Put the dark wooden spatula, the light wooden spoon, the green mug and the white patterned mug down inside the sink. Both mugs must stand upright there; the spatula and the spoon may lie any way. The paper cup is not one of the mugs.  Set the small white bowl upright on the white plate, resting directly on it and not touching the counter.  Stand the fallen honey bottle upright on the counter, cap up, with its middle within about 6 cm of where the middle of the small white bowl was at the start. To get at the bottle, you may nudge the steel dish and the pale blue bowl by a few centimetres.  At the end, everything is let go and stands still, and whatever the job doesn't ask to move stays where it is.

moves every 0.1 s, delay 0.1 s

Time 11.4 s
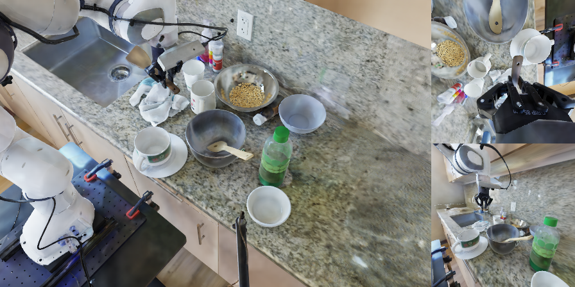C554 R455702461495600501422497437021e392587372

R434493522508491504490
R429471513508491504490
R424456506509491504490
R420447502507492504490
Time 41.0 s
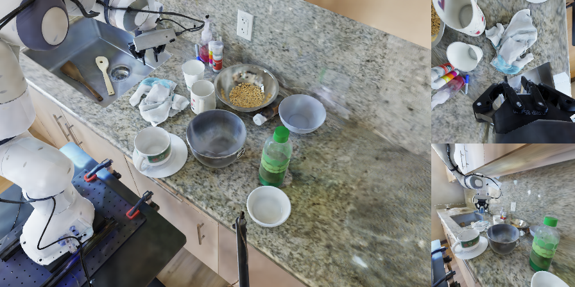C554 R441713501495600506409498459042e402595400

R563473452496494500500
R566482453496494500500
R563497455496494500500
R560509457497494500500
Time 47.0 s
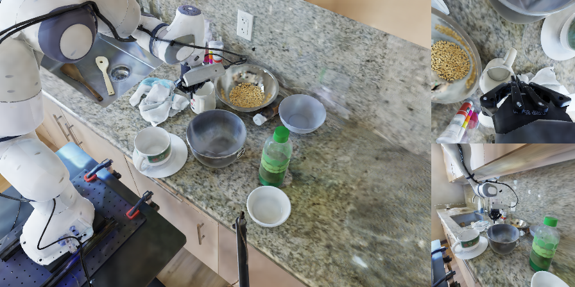C554 R476732477496600499411496454005e414600402

R494462482
R489454479
R485450479
R487464483
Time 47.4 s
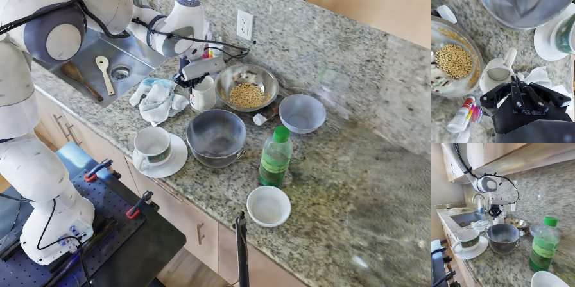C554 R475721474496600499411496454005e411596397

R490480488
R494494491
R496502494
R498504495
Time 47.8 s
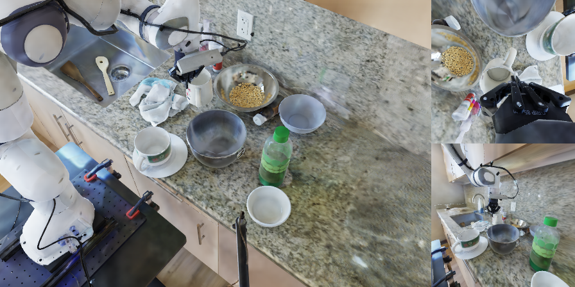C554 R473715472496600499411496454005e407593392

R499503497
R500502498
hold
hold
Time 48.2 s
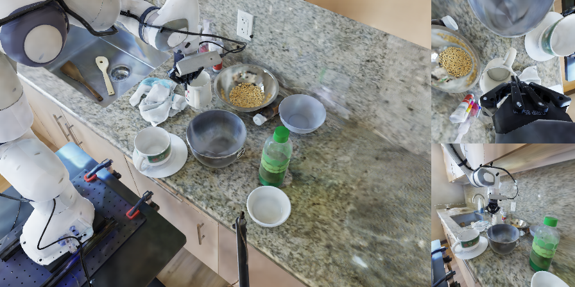C554 R472716471496600499411496454005e406593392

hold
R494487499
R486473500
R473462507
R462456515
R449461529
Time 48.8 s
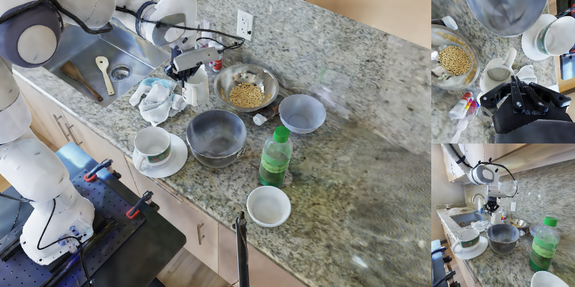C554 R467709472495600498412495452005e403591389

R441469539
R436483549
R436493555
R439501560499503500495
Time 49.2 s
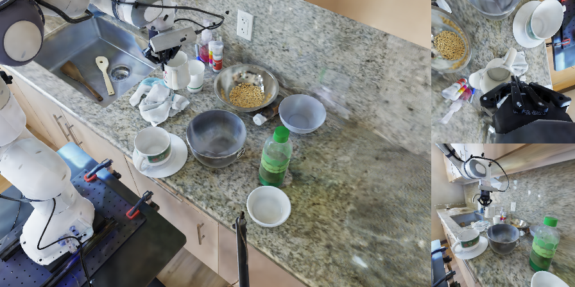C554 R448701483496600499413496451005e398590388

R443506565499503500495
R448513569499503500495
R451518572499503500495
R455525574499503499495
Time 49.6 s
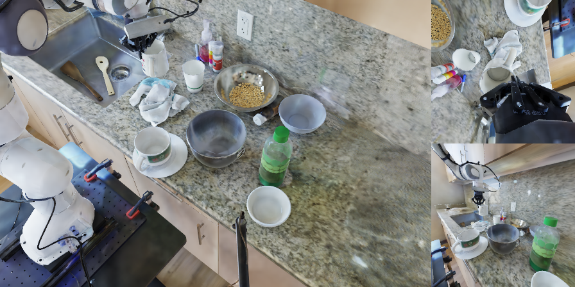C554 R428703499495600499413495452005e397592395

R457530576499503499495
R460537577499503498495
R462542578500503498495
R467552576500503498495
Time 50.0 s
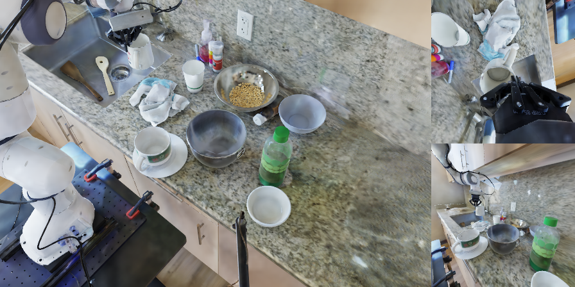C554 R413711517495600498413494452005e399600409

R471559574500503498495
R480569568501503498495
R487576562501503498495
R496583553501503498495
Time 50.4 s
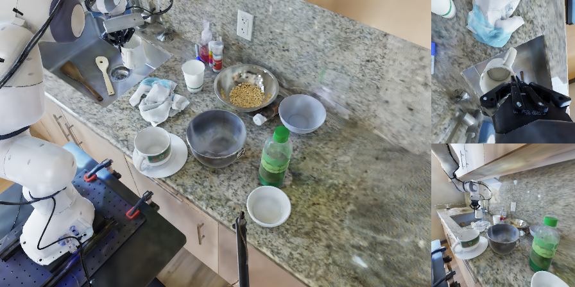C554 R403728533494600497412494452005e400613425

R503588546501502498495
R509589538501502497495
R511589532501502497495
R510579526501502497495
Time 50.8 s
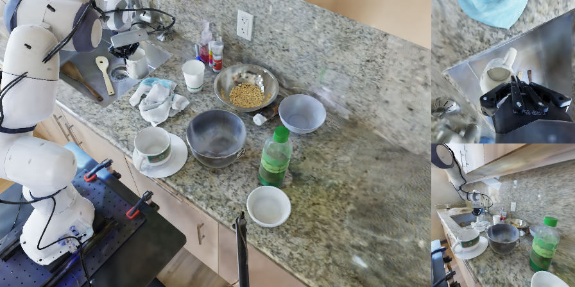C554 R404753540493600497412493453005e402629437

R508569522502502497495
R505552519502501497495
R503540516502501496495
R502530514502500496495
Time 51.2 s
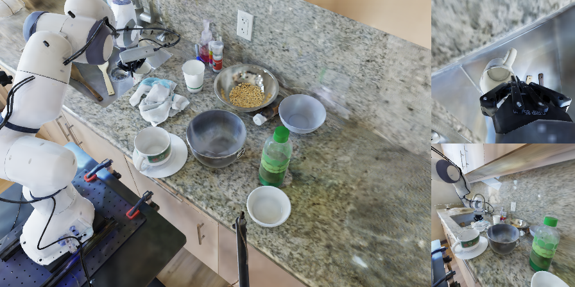C554 R406770543493600497412492454005e404642443

R501525513502500496495
R501519511501500496495
R501514510501500496495
R501510509501500496495
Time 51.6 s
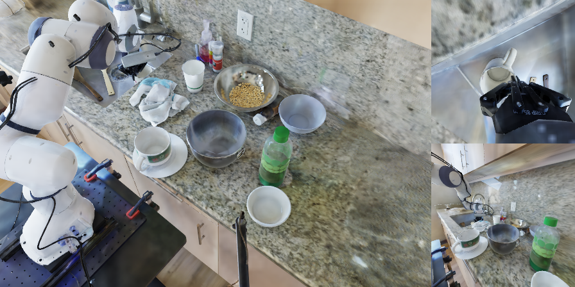C554 R406775544493600497412492454005e404647444

R501507508501500496495
R501507507501500496495
R501507506501500496495
R500507505501501497495
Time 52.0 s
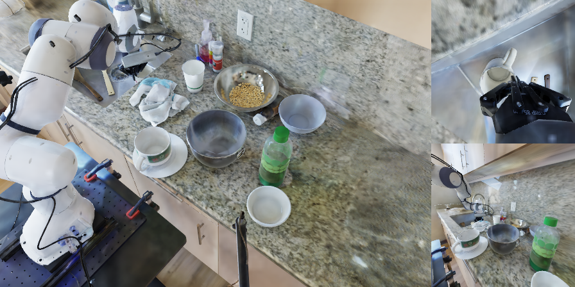C554 R406775545494600497412494453005e403648445

R499506504
R500503503
hold
hold
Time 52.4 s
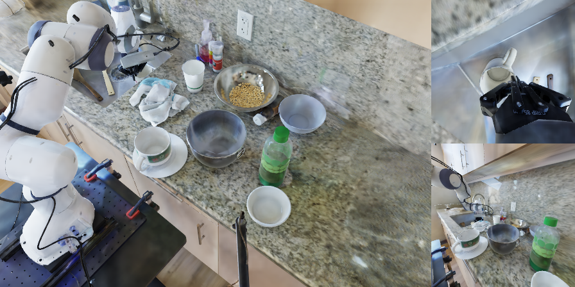C554 R406776546496600498411496454005e402649445

hold
hold
hold
hold
R500501498500500500535
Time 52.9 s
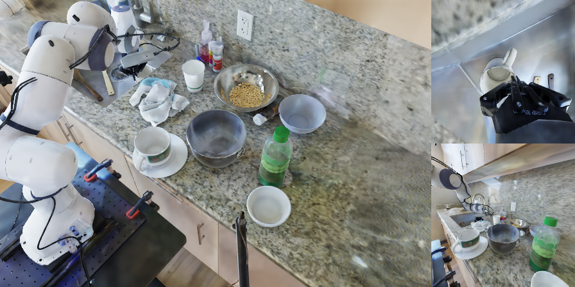C554 R406776546496600498411496454005e402649445

R500501498500500500535
R500501498499500500533
R499501497499500501522
R499501497499500501513
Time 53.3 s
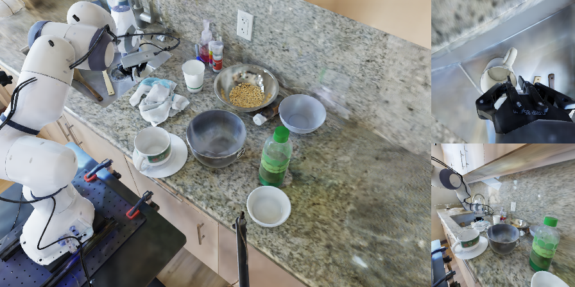C554 R406776546497600499411496454036e402649445

R499501497
R499501498
R499500498
R498500498
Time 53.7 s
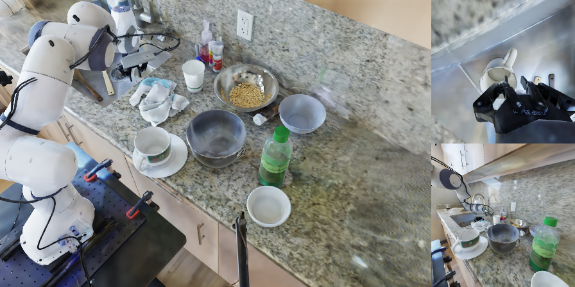C554 R406777546497600499411496454040e402650445

R498499499
R498499499
R498499499
R498499500
hold
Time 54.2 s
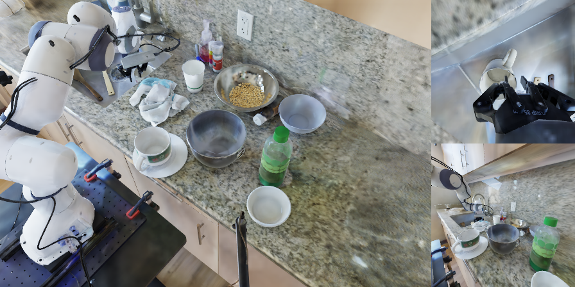C554 R406777546496600498411496454040e402650445

hold
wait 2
R501489501
R501479501
R502461499
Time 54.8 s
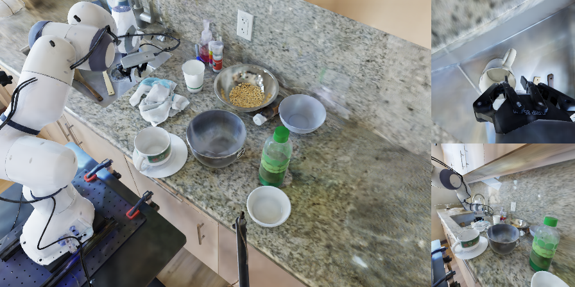C554 R406776546496600498411495454040e402648445

R503446496
R507434482500498500500
R511429467
R515430447499494500506
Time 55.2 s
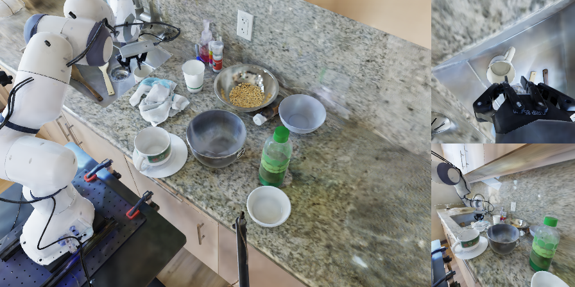C554 R408760547496600499411496455040e403639441

R518432432499490499506
R520437419499488499500
R520441412499486499500
R521445409500485499500
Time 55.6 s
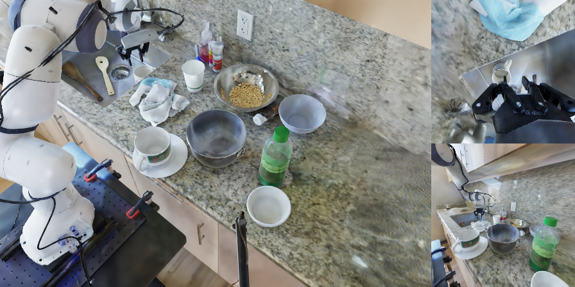C554 R416741532497600498416496446046e406619429

R520448409501485500500
R520451409502485500500
R519452410503484500500
R520453411504484500500
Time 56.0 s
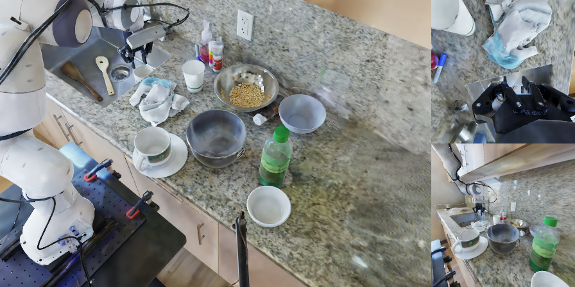C554 R425726510498600496425496434046e405602411

R520454412504484500500
R520457412504485499500
R520459411504485499500
R521466409503485499500
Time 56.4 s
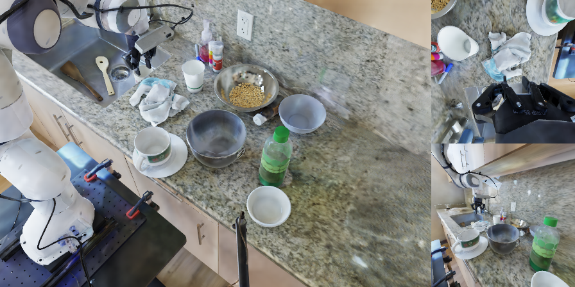C554 R434714488499600497436497423046e398592392

R522472407503486499500
R523483406503487500500
R523492406504487500500
R521506411504489501500
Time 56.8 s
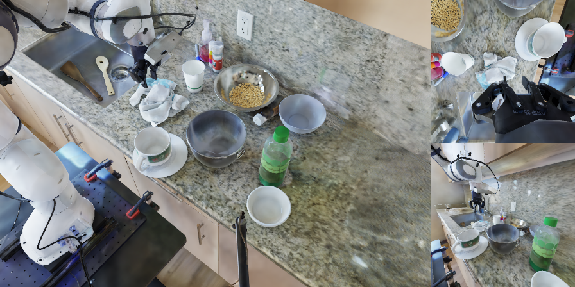C554 R445707462500600497448497415046e388587376

R519517417504491501500
R514529438505494500500
R510537455505496499500
R505536474504498499500
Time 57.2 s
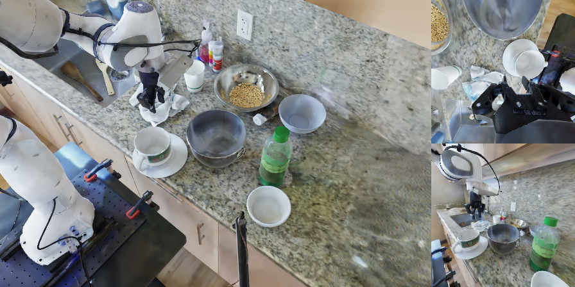C554 R451713442499600497454497411046e384586368

R502532487503498499500
R502522495503499499500
R504513498503499498500
R504507499503499498500
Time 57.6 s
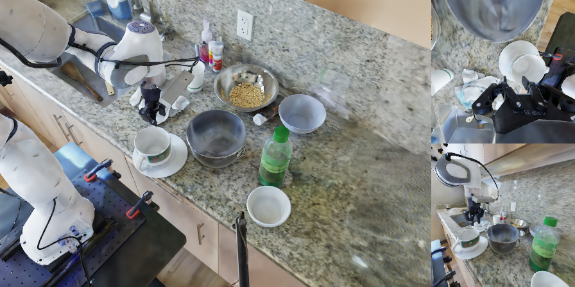C554 R451720439499600498455498411046e386586369

R504504499503499498500
R504503498
R504503498
R503503497
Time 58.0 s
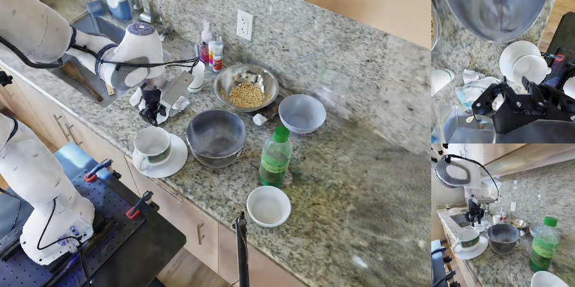C554 R451721439500600499455499411046e386586369

R502502498
hold
hold
hold
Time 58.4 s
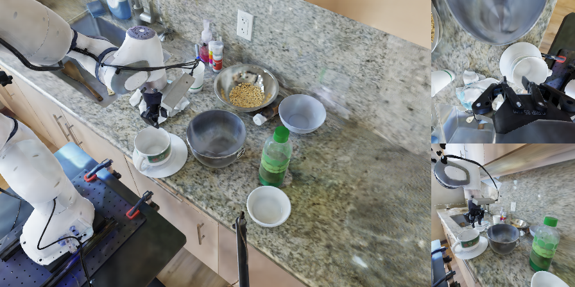C554 R452722438500600501456501410046e386586369

R499499501
R498499501
R499499501
R499499501
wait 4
R499506500
R499513500
R499524500
R499533500
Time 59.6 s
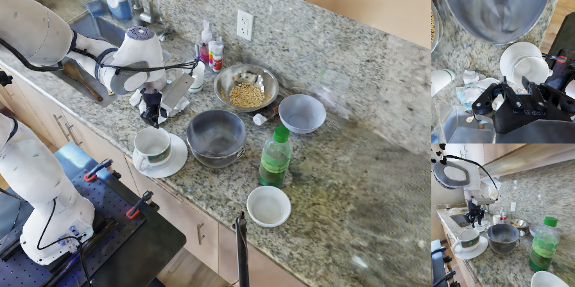C554 R452723438501600501456502410046e388586370

R500537500
R501537501
R501531502
R502525502
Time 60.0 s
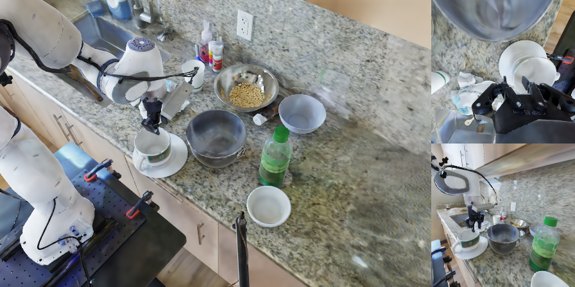C554 R451732438501600501456502410046e392587374

R502517502
R502510502
R502506502499500501460
R502504502499500501460
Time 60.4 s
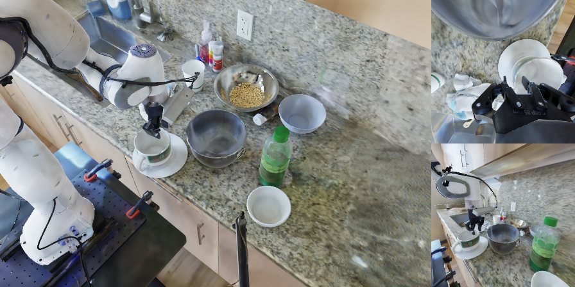C554 R451735438500600501456501410042e395587377

R502504502499500501460
R502504502499500501468
R502504503499500501478
R502503503499500500488
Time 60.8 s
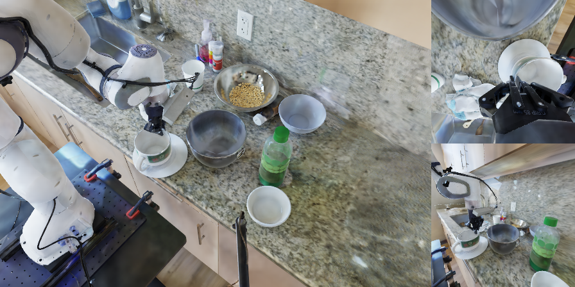C554 R451735438500600501456501410006e395587377

R501503502499500500494
R500503501499500500495
R500503500499500500495
R500503500
R500503500
R500503500
R500503500
R500503500
R500503500
R500503500
R500503500
R500503500
R500503500
R500503500
R500503500
R500493500
R499484501
R494470508
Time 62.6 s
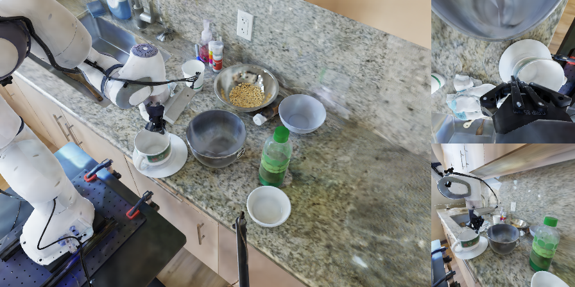C554 R452735438500600501456500410005e395587377

R489457514
R482449524
R476445531
R479456524
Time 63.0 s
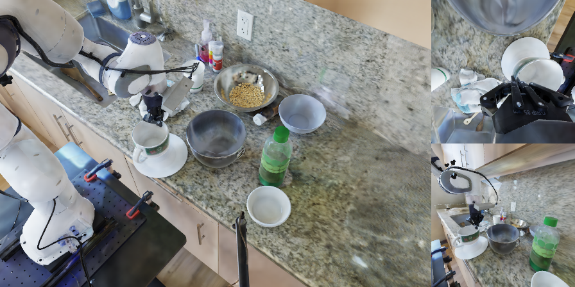C554 R449726444500600500458500409005e391587374

R485470513
R491483503500503500495
R495490498500504501495
R496492498500504501495
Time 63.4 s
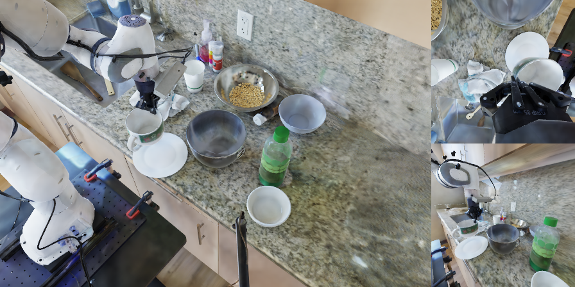C554 R446720448500600500458500409005e387586371

R496492498500504501495
R497492498
R498492499
R500494499
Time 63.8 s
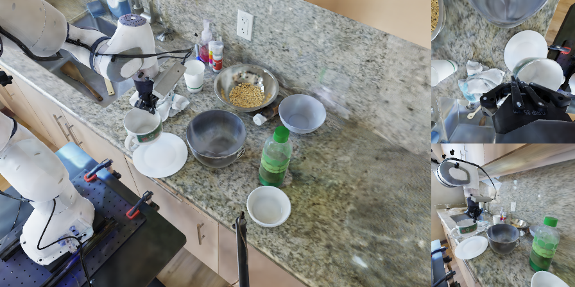C554 R445719447499600500456500410005e386586370

R501497499
hold
R501502499
R500503500
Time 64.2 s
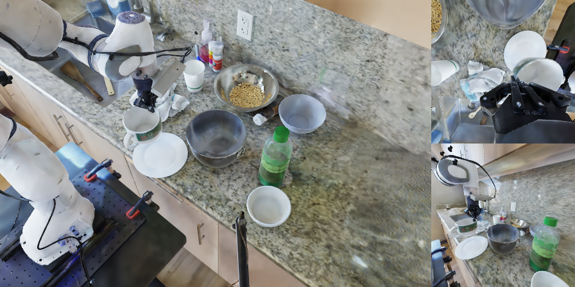C554 R445717447500600500455500411005e385586369

R500503500
R500503500
R492495512500499500495
R485487524
R475480544500497500495
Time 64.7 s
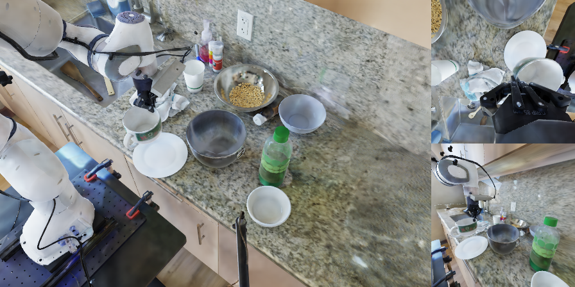C554 R444717449500600500455500411005e385586369

R467473561500496500495
R462476573500495500495
R460481580500495501495
R461492583500495501495
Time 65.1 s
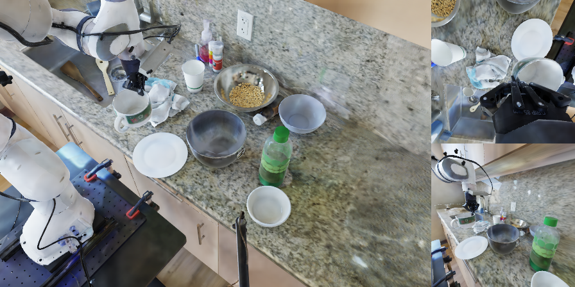C554 R432709466501600501460501408005e385587373

R463500585499495502495
R465508585499495502495
R467512586498495501495
R469518586498495500495
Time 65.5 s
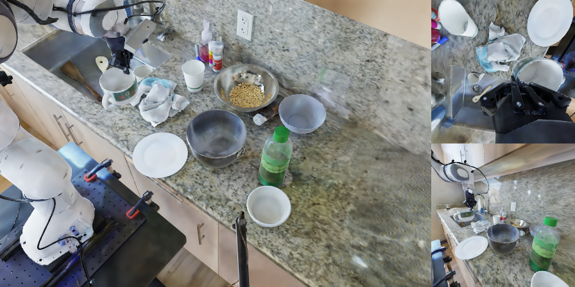C554 R418708488499600502464502407005e390589385

R469523586498494499495
R470530584498494499495
R470536583498494499495
R471546579498494499495
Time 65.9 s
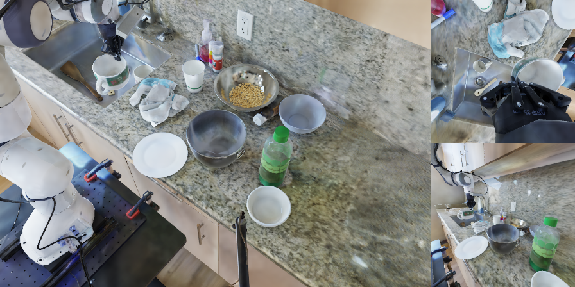C554 R406714509499600502470501405005e396595402

R472554576498494499495
R476567565498495498495
R479577557498495498495
R485586543499495497495
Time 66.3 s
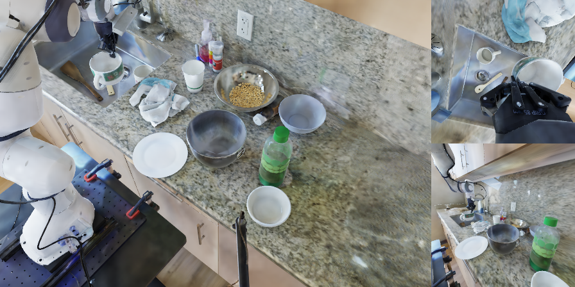C554 R396729526497600500475499403005e400608420

R490591534500495497495
R495593521501495496495
R497592513502496496495
R500580507502497496495
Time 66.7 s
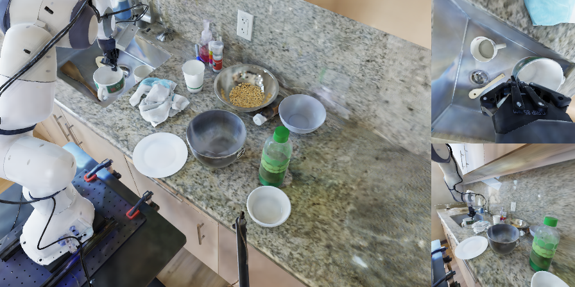C554 R392755531496600498478498402005e402623433

R501569503502498496495
R502552504502498496495
R502540506502498495495
R502530508502497495495
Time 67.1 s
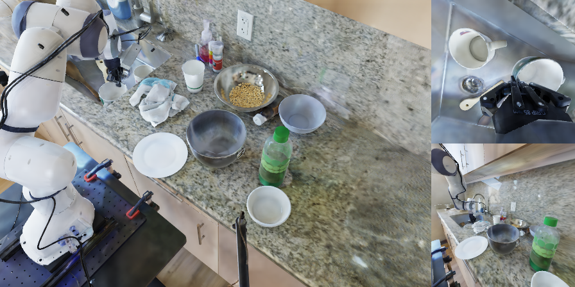C554 R392772529495600498478497403005e403633439

R502526508502497495495
R501519508502497495495
R501514507502497495495
R502510506502498495495
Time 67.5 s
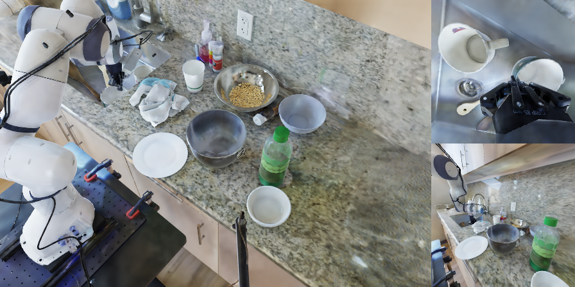C554 R392777530496600499478498402005e403636441

R502508505502498495495
R502508504502498495495
R500507503501498496495
R499506502
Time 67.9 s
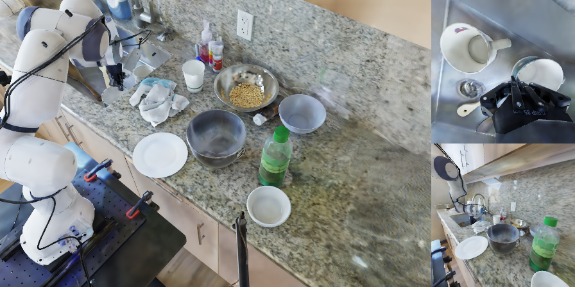C554 R392778531499600500479500402005e402637441

R500503502
R501503500
R502503499
R502503499
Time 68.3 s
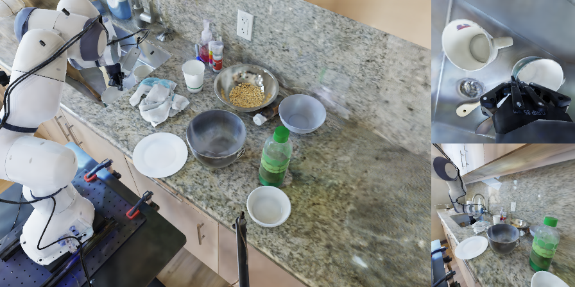C554 R392778532500600500480500402005e400638442

R502503499
R502503499
R501503499500500501535
R501503499500500501535
R501503499500500501533
R499500500500499501522
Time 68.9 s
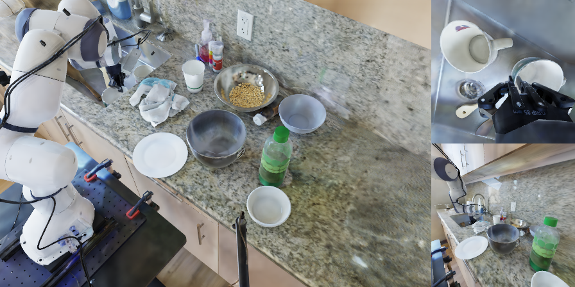C554 R393780531500600500479500402026e401638442

R498497500500499501513
R497495501
R497495500
R497496499
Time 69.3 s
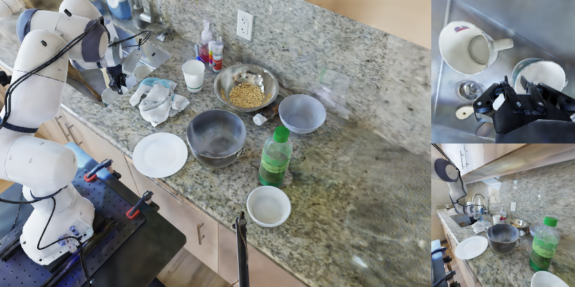C554 R393780532500600500479500402040e401639442

R498497498
R499497497
R500498497
R501498497
